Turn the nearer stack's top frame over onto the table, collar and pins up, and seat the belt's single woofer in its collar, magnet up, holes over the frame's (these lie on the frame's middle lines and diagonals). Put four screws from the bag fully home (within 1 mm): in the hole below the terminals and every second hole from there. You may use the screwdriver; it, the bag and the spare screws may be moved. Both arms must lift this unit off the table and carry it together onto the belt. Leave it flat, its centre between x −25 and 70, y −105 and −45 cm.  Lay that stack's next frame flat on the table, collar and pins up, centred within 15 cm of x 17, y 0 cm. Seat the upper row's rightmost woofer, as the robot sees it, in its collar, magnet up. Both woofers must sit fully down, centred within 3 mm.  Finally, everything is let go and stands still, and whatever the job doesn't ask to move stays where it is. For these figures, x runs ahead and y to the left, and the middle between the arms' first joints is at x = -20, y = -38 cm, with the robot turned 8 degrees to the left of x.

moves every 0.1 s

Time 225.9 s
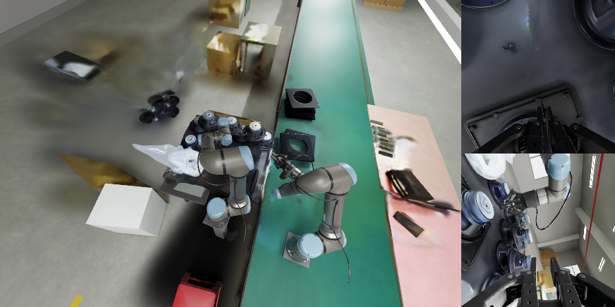C557 R573764420432500574518403516023 L491803459500600501571499570008

L576468488500545500492
L578466482500547500492
L578465477500548500492
L578464470501549500492
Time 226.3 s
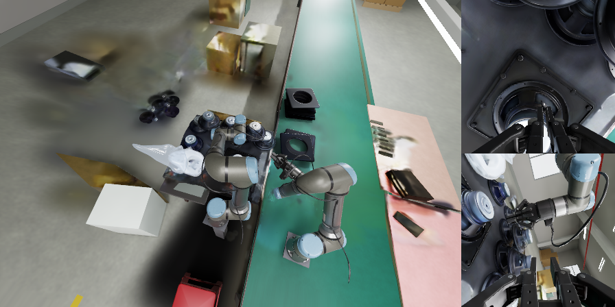C557 R573764420432500574518403516023 L519791452501600500598499519008

L575464465501549500492
L572464460501548500492
L566466457500546501492
L561467455500544501492
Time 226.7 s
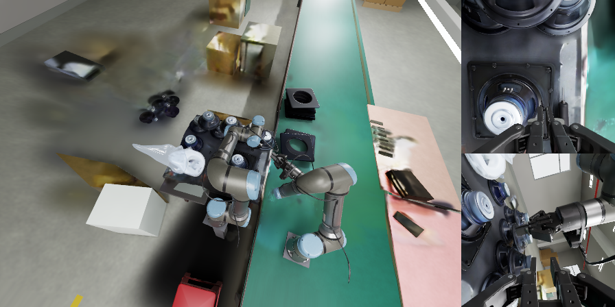C557 R573764420432500574518403516023 L544779438501600500592500461008

L553469454500542501492
L547471455500539500492
L539475458500534500492
L532478463500529500492
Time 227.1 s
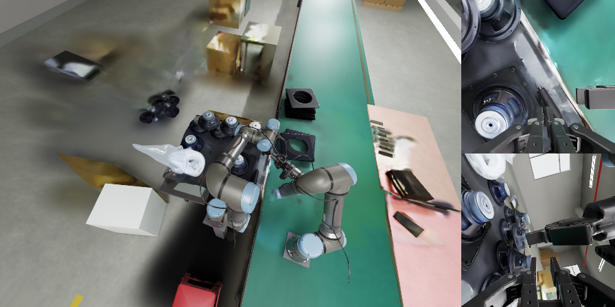C557 R573764420432500574518403516023 L561769422500600500564500423008

L525482469500524500492
L518486477500518500492
L511492486500511500492
L504496494500504500492
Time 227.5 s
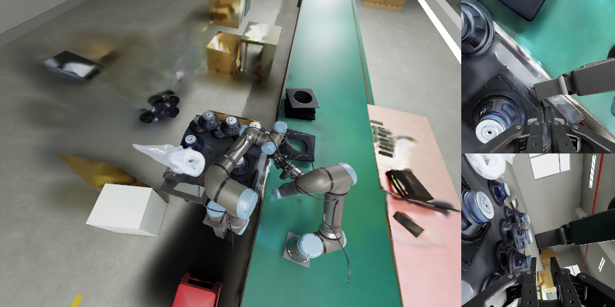C557 R573764420432500574518403516023 L567765414500600499547499412008

L501498499
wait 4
L503500502
L505500504
L507500506
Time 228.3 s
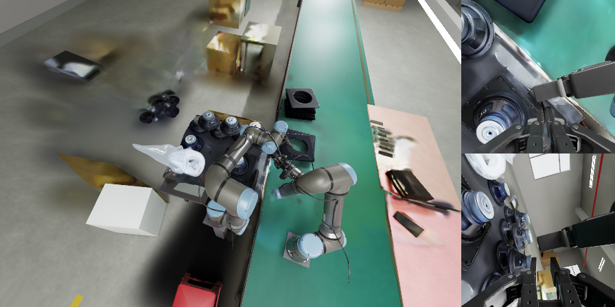C557 R573764420432500574518403516023 L567765414500600500547499412008

L507500507
R500500500500500500476 L505500504
R500500500500500500476 L502500502
R500500500500500500478
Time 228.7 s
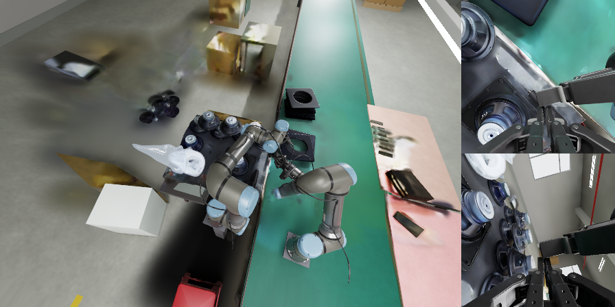C557 R573764420432500574518403516003 L569764416500600499547499412008

R500500500500500500495
hold
hold
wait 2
L500500500501501500514
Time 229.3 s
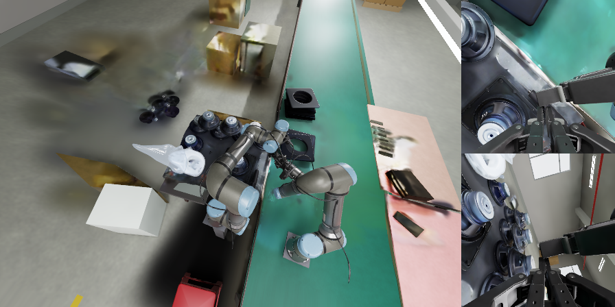C557 R573764420432500574518403516002 L569764416500600499546499411008

L500500500501501500511
L500500500501500500511
hold
L499500498
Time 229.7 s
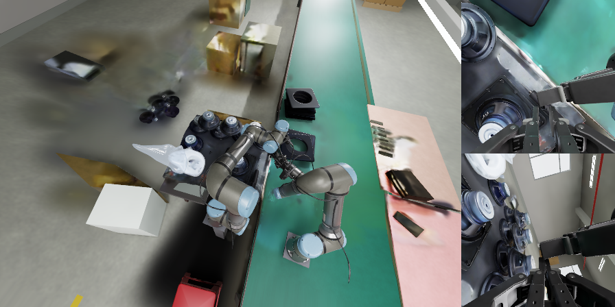C557 R573764420432500574518403516002 L569764416500600500547500412019

L498498498
R500500500488500512498 L497494497500497500500
R500500500477500525498 L496492496500493500500
R500499500467500536498 L498489498500489500500
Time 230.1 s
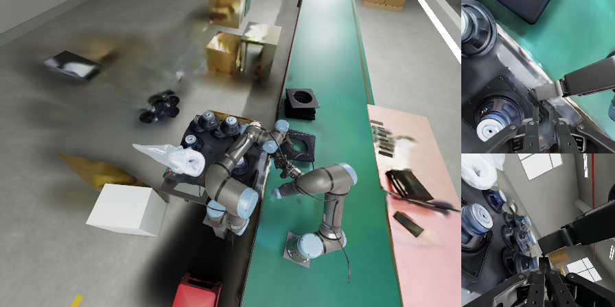C557 R572765420432501573530409528002 L568763415500600500549500413019

R501499500466501538498 L501488501500489500500
R501499501463500539498 L506490505500489500500
R501499501463500540498 L509494508500490500500
R501499501463500541498 L511499509500490500500
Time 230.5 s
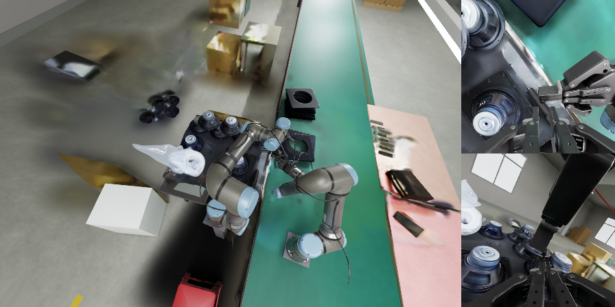C557 R573765421432500573568461563002 L570759416500600500562500421019

R501499500463501541498 L512501510500490500500
R501500500476500526498 L508505506500493500500
R501499500490500511498 L504506503500496500500
L500505500
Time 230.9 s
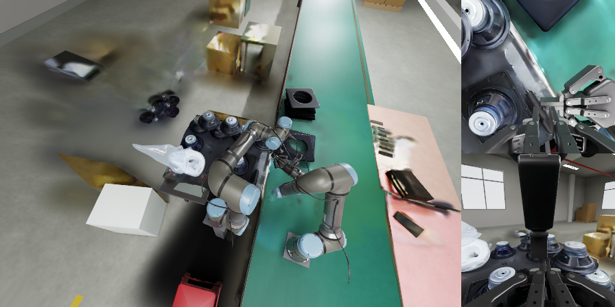C557 R573764420432500573573500568002 L572761418500600500568500426019

L500504500
L500502501500500500481
L501502501500500500481
L500501500500500500482
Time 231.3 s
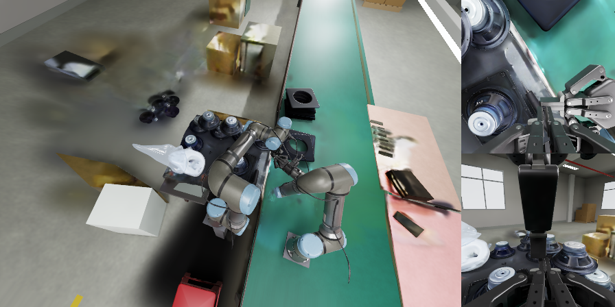C557 R573764421432500574574500568002 L572761418500600500568500426007

L501501500500500500493
L500501500500500500493
L500501500500500500493
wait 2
R500500500500500500514
R500500500500500500510
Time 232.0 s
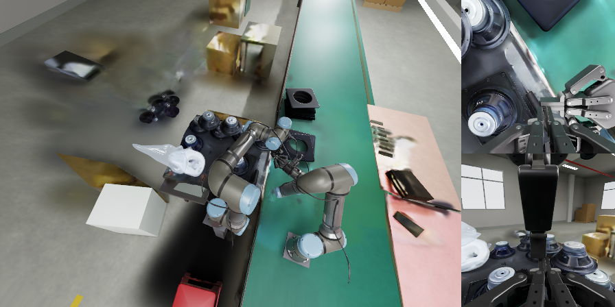C557 R573764421432500574574500568002 L572761418500600500568500426007

R500500500500500500509 L500500500
L500498500
R500500500499500500512 L500492500
R500500500499500500512 L501487501
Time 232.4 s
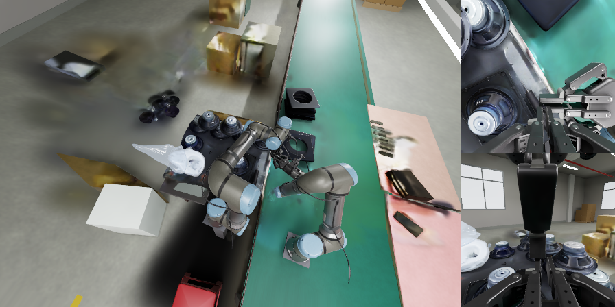C557 R573764421432500574574500568018 L572760418500600500568500426007

R500500500500500500511 L501488501
L502489499
L502490497
L503487497
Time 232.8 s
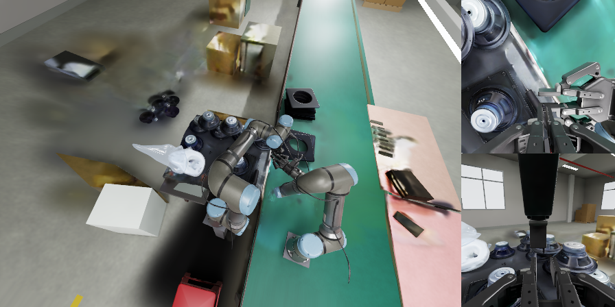C557 R573764420432500574574500568024 L573757418500600500568500426007

L503488497
L503489498
L503491498
L503492498
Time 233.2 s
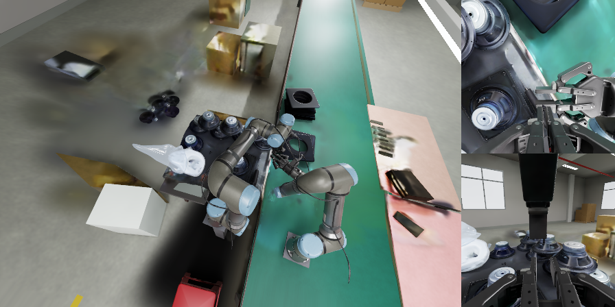C557 R573764421432500574574500568024 L574754417500600500568500426007

L503492497
L502493497
L502493498
L502494499
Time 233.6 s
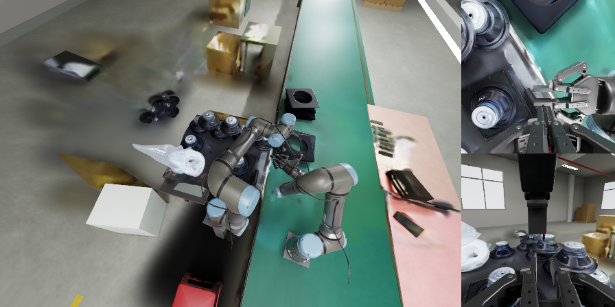C557 R573764421432500574574500568024 L574752416500600500568500426007

L502494499
L502495498
L502495498
L502495499
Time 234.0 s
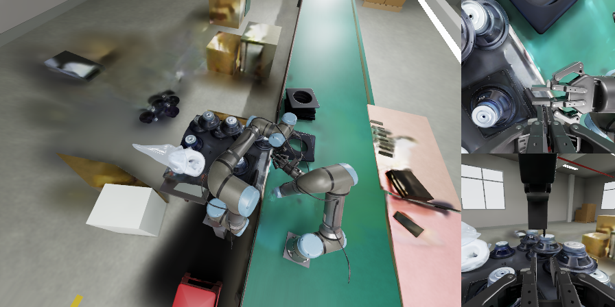C557 R573764421432500574574500568024 L575750415500600500568500426007

L501496499
L501496499
L501496499
L502496499
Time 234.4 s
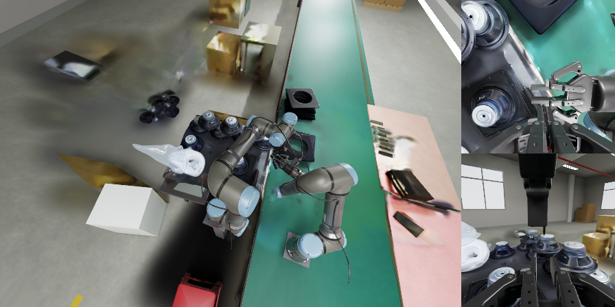C557 R573764421432500574574500568024 L575749415500600500568500426007

L502496499
L502496499
L501496500
L501497499
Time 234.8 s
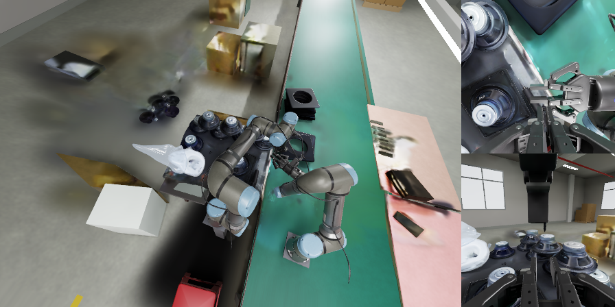C557 R573764421432500574574500568024 L576748414500600500568500426007

L501497499
L501497499
L501497500
L501498500
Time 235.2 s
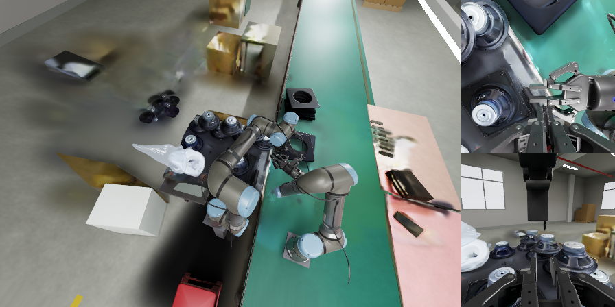C557 R573764421432500574574500568024 L576748414500600500568500426007

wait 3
L499500502
L495504506500502500493
L488509513500504500493
L480516520500506500493
L473520525500507500493
